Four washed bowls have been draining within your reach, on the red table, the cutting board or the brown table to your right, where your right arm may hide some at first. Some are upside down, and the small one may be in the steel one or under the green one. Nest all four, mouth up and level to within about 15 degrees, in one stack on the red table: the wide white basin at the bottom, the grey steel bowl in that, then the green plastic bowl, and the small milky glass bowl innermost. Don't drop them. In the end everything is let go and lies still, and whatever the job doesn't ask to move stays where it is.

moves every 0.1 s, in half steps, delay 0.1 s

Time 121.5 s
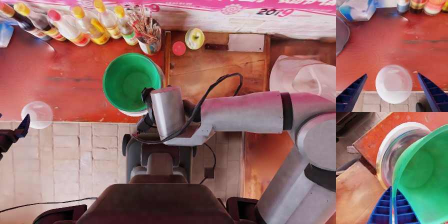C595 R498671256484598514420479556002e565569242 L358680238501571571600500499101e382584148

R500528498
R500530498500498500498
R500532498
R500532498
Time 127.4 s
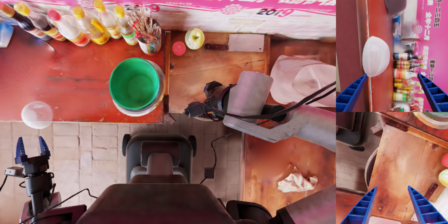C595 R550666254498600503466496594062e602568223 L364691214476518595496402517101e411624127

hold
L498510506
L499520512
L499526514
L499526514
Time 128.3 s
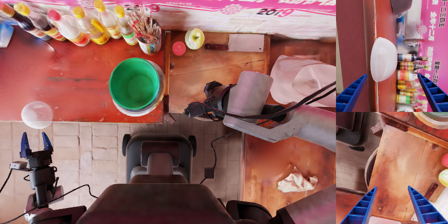C595 R550666254498600503466496594062e602568223 L363700218475518595496402518101e410631134

L498518520
L496510526
L494506529
L492506531
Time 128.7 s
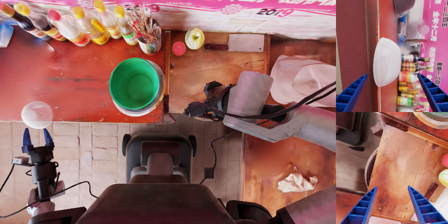C595 R550666254498600503466496594062e602568223 L362703223475518595496402517101e409634138

L492506531
L494506525
L499512508502500500460
L502518494502500500460
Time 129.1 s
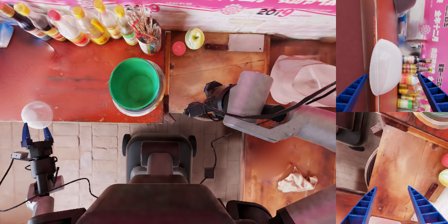C595 R550666254498600503466496594062e602568223 L361704227475517595496401516079e408636141

L504506496502500500460
L502488500502500500471
L500478502504500502476
L496474502504500502487
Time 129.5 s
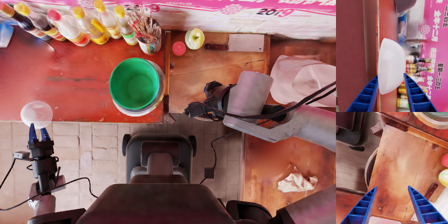C595 R550666254498600503466496594062e602568223 L362703227475515596496401514037e409637141

L496472506504500502488
L494470506504500502491
L494478504502500502494
L494480506502500502471
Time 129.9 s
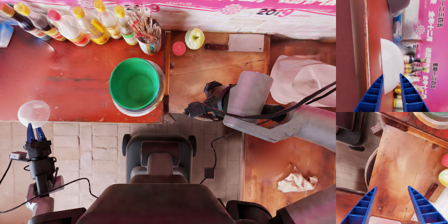C595 R550666254498600503466496594062e602568223 L361698228475513596496401512028e408635139

L495476510504500502472
L495476512502500502476
L496484506500500502478
L495482508502500502479
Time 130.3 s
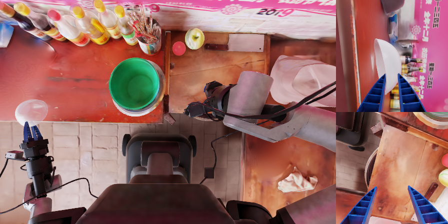C595 R550666254498600503466496594062e602568223 L361693230475510596497400509020e408634138

L493482513502500502480
L493478517502500502481
L495482512502500502483
L495486512502500502485
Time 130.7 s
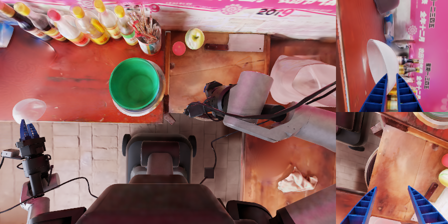C595 R550666254498600503466496594062e602568223 L360689234475507597498400507014e407633138

L493484517502500502486
L492482521502500502487
L493484519502500502488
L494486521502500502490
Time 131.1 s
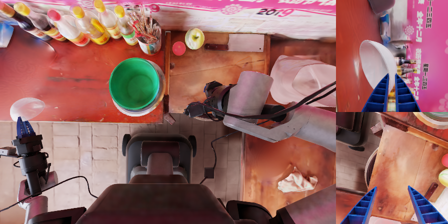C595 R550666254498600503466496594062e602568223 L359686237475505597498400505010e406633139

L494486525502500502491
L492484527504500502492
L494488523502500502493
L492490523502500502494
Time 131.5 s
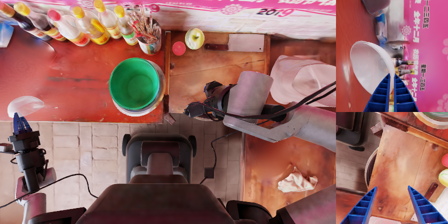C595 R550666254498600503466496594062e602568223 L357682242475502597499400502005e405633141

L492490525502500502495
L492490527502500502500
L492492525502498502500
L493484515
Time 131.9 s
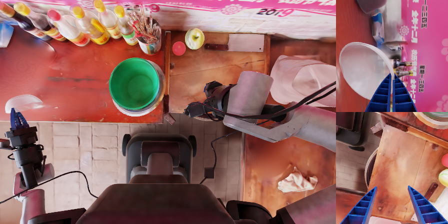C595 R550666254498600503466496594062e602568223 L356681246475501597500400501003e404634142

L496472506
L498466502
L498464502
L498464502
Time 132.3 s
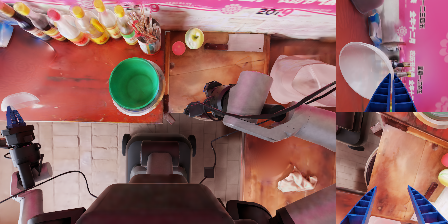C595 R550666254498600503466496594062e602568223 L356676247474501597500400501003e404632140

L498466502
L496468502
L498466502
L498464502
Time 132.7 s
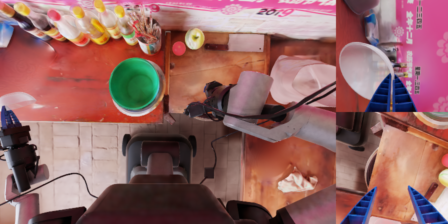C595 R550666254498600503466496594062e602568223 L356670248474501597500400501003e404629138

L498464502
L498464502
L498466502
L498478502
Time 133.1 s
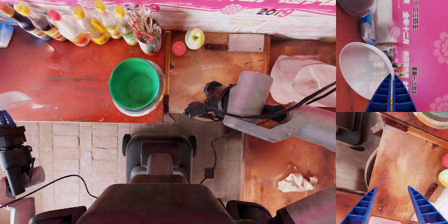C595 R550666254498600503466496594062e602568223 L356664248474501597500400501003e404626135

L498490500
L500496500
L500496500
L500496502
L500496502
L500496500
L500496500
hold
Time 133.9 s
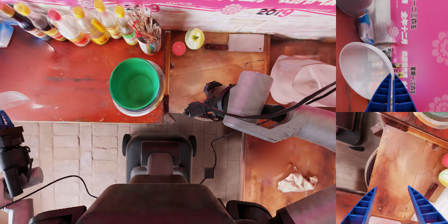C595 R550666254498600503466496594062e602568223 L356664248474500597500400501003e403625135

hold
L500494504500502502498e494496502
L505482512499508508498e486488505
L514468523497516518498e479480508
L523452534496522526498e469470510
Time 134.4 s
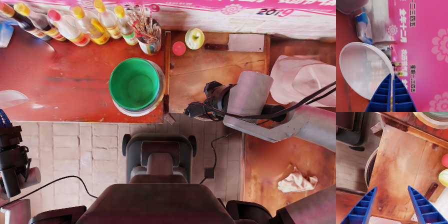C595 R550666254498600503466496594062e602568223 L357660250480500598507400501003e400623136

L534440546493528535498e461460515
L548434552491536543498e454450522
L561434557490542551498e448442530
L577438558490548557498e447434538
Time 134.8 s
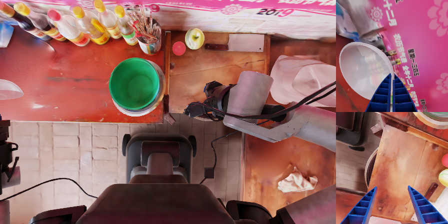C595 R550666254498600503466496594062e602568223 L367647261505504600537407502003e392613141

L595444557491552561498e448426548
L609458554489556563498e450420556
L620472547487560567498e457416566
L625486536488564571498e464414575
